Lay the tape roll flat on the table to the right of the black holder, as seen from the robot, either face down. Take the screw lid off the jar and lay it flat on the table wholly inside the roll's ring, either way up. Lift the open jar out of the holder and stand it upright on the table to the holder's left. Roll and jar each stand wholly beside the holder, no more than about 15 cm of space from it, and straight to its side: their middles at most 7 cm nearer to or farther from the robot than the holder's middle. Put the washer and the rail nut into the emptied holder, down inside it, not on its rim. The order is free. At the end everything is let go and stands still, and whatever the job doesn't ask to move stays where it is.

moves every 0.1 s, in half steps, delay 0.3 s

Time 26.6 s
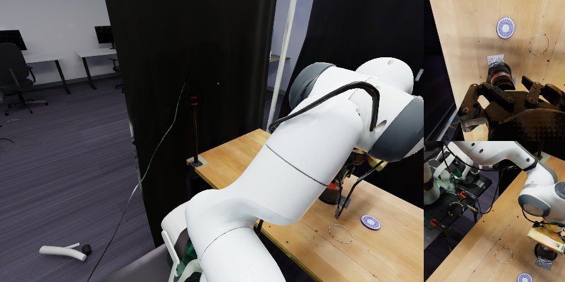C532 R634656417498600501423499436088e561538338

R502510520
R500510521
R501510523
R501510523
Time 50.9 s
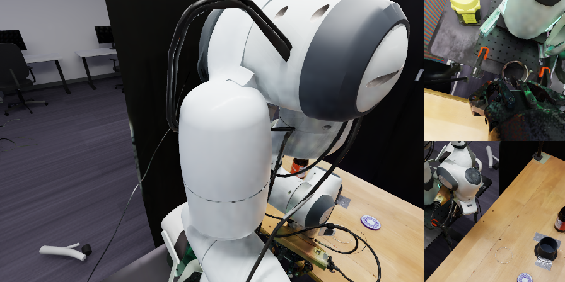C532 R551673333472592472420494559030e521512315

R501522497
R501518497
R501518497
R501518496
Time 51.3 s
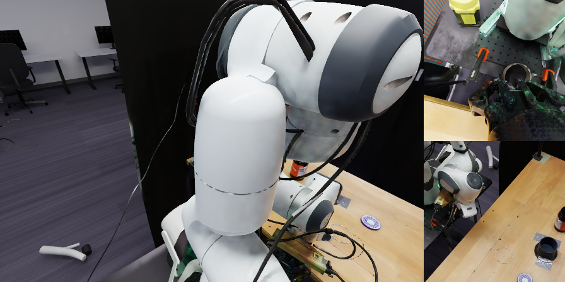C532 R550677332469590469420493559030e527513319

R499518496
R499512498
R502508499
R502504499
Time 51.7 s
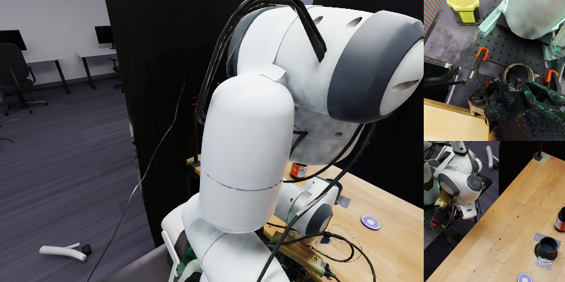C532 R549680331469590469420493559030e530515320

R504502501
R504500501
R504500501
R504500501
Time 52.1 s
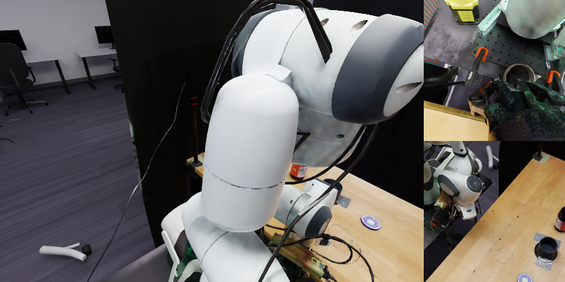C532 R549681331469590469420493559030e532515321

hold
hold
hold
hold
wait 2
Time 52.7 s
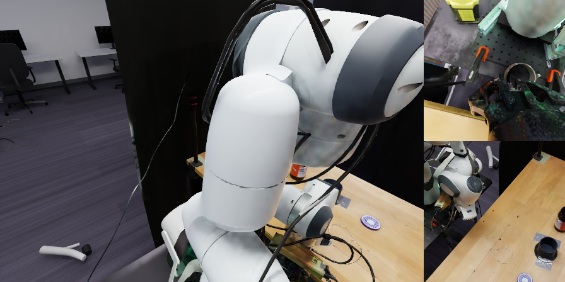C532 R549681331469590469420493559030e532515321

hold
R499498498500500500470
R499498498500500500470
R499498498500500500473
R499498498500500500483
R499498498500500500493
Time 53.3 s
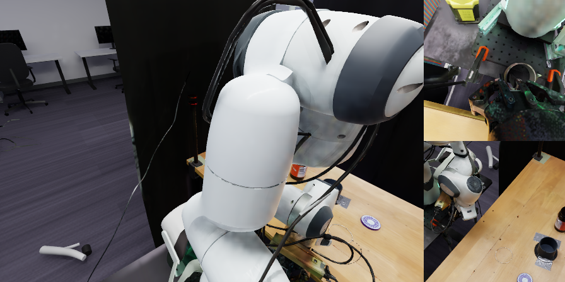C532 R549681331469590469420493560017e532515321

hold
hold
hold
hold
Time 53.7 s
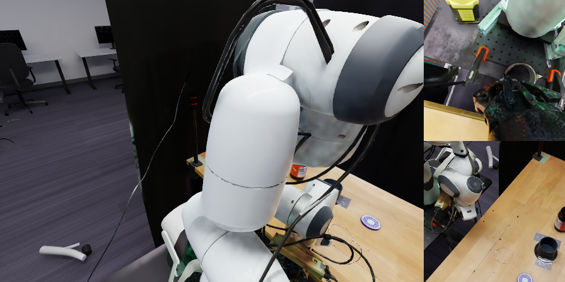C532 R549681331469590469420493560005e532515321

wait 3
R507472508
R516446516
R536406533
R549376549
R561386560506502498496
R567408565508502498496
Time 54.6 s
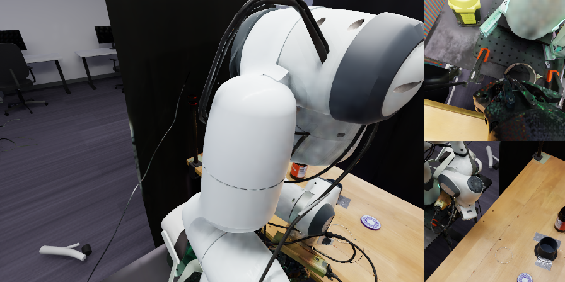C532 R551678331468589467420494560005e529514320

R566436563508504499496
R544464551507502502496
R549486549506504504496
R560500550506506504496
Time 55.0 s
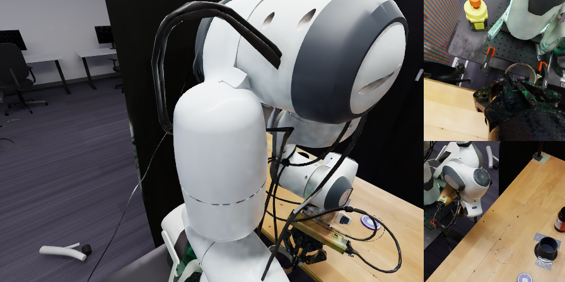C532 R562662336471590468421496561005e519511314

R576508553506508504496
R565512546506508504496
R569516545504508505496
R572516548503508503496
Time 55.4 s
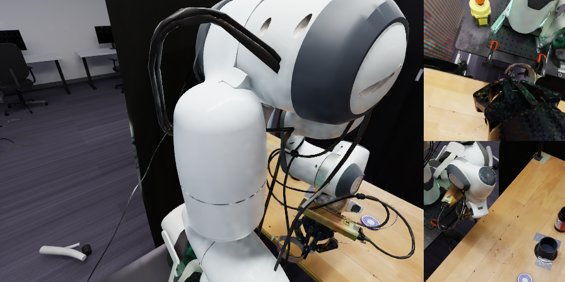C532 R572658342473592470422498563005e521512314

R582514553503508503496
R568514548503508503496
R572516548503508503496
R575516550503508501496
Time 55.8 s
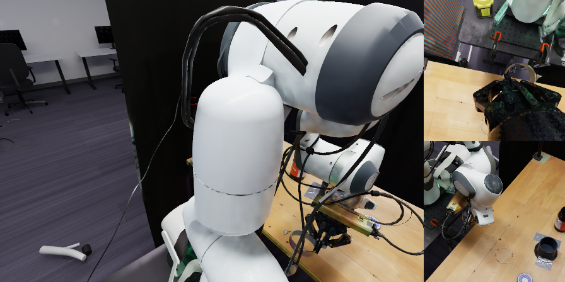C532 R581658345473592472424497565005e527513317

R582516553503510501496
R566516548503508501496
R571518551503510501496
R574518554503510501496
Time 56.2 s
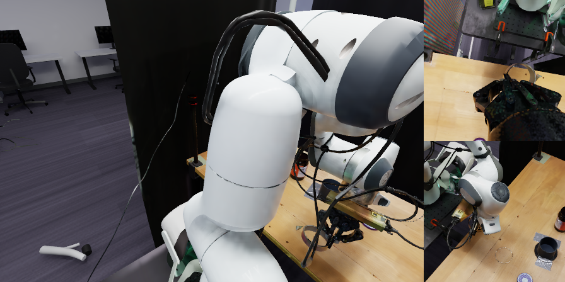C532 R594658350474593475427498568005e535516321

R583518557503510501496
R567516552503508501496
R570518553503510503496
R573520556503510501496
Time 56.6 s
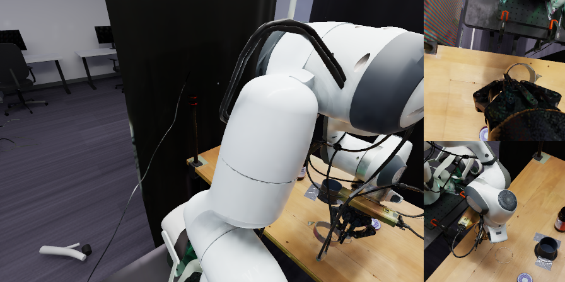C532 R604659354475594476429499570005e541519323

R583520562504512501496
R566520556505510503496
R567522558505510503496
R570522562505510503496
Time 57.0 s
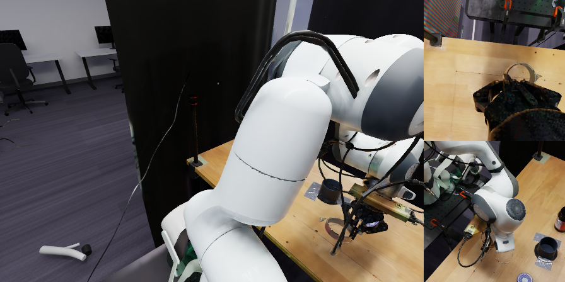C532 R615659357476594477431500572005e548523326

R580520567505512503496
R564520563505510503496
R569522564505510503496
R571524565507510502496
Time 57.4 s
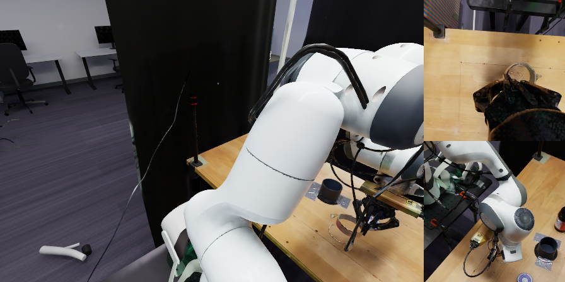C532 R627659361477595478434501575005e554528329

R581524570507512502496
R564524563507510502496
R567524565507510502496
R570526568507510502496
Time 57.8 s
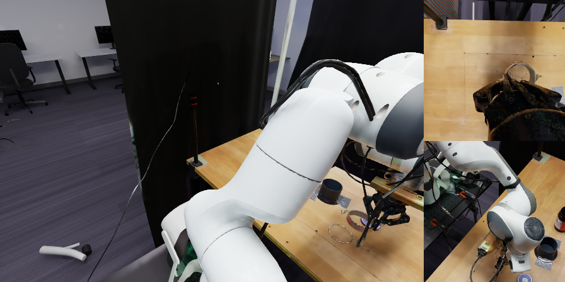C532 R638659365479595479436502577005e560534332

R580524573507510502496
R566524567507510502496
R563538566507510502496
R556546564507510502496
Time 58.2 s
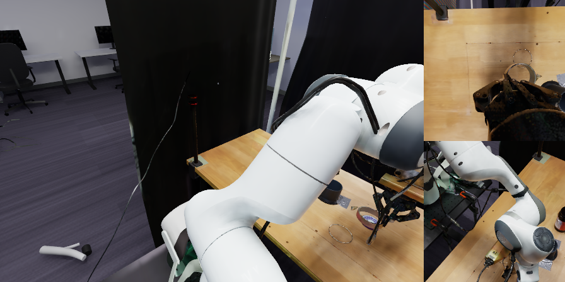C532 R650659370480596481440503580005e567543335

R547548561507508502496
R535554556508506504496
R523556551508504504496
R513554548508504506496
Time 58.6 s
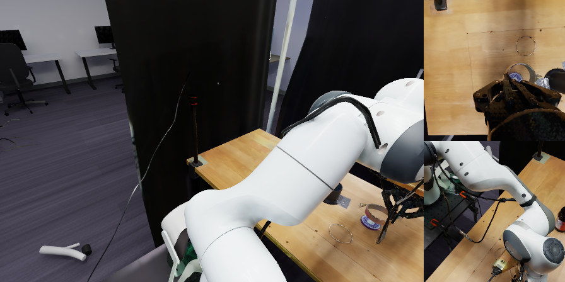C532 R659661373481596482443504582005e572550337

R506544544508502504496
R499540542508502504496
R494536540508502504496
R494536540508502504496
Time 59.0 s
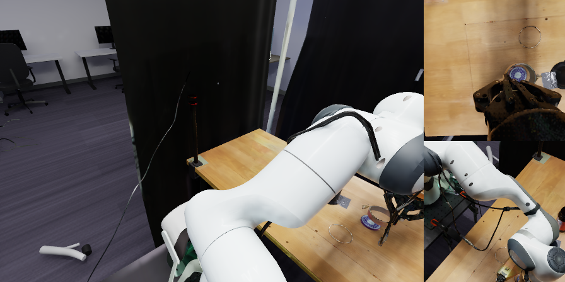C532 R664666375481597482444504582005e575558338

R493538538508502504496
R494540540508502504496
R491538538508502504496
R491534538508502504496
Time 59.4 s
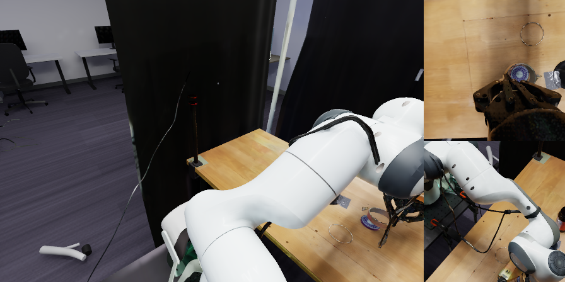C532 R664669375481597482444504582005e576560339

R491528538508502504496
R494524540508502504496
R493520538508502504496
R491520538508502504496
